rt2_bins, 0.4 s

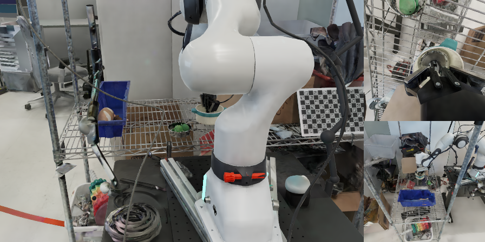R 718 -47 22, 0 0 -100, 93 36 0, 17. Camera -600 164 568, 92 -6 -40, -7 -100 0

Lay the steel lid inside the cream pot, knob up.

0 127 127 130 128 128 129 162
